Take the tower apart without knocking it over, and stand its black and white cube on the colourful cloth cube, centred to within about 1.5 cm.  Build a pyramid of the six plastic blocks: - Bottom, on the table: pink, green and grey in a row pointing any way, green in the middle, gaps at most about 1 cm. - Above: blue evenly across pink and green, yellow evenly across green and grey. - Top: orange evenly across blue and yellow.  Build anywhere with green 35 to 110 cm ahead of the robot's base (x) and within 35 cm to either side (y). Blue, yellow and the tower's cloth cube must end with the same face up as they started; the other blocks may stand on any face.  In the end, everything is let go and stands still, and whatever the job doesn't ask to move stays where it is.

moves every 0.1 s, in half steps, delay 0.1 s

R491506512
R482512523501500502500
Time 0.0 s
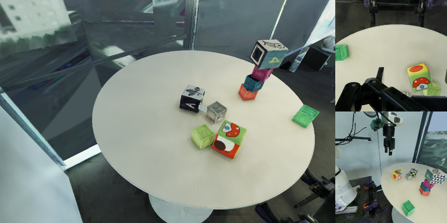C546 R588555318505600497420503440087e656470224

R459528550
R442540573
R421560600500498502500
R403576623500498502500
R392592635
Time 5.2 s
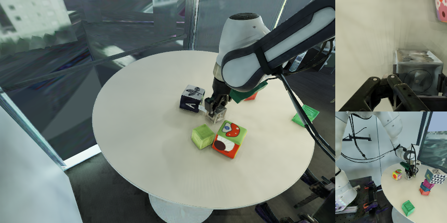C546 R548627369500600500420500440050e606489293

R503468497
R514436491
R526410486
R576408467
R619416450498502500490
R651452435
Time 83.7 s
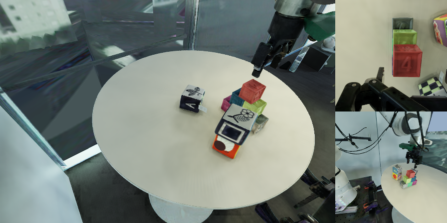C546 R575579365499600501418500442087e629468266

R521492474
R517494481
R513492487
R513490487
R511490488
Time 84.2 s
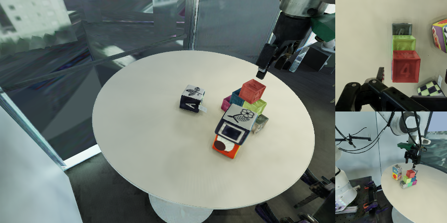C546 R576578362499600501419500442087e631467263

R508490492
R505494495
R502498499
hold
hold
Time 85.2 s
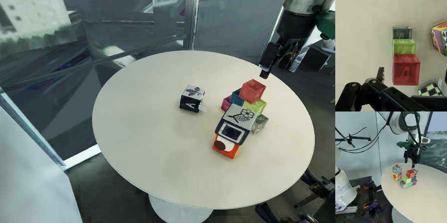C546 R578577361500600500418500442087e632467262

hold
hold
hold
hold
hold
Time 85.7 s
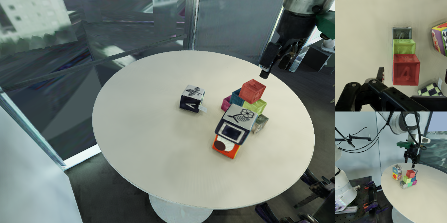C546 R578577361500600500418500442087e632467262

hold
hold
hold
hold
hold
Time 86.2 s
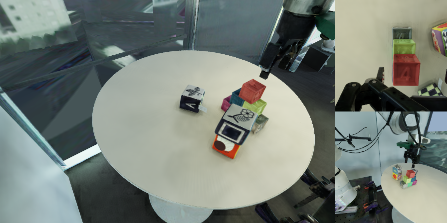C546 R578577361501600500418500442087e632467262

done
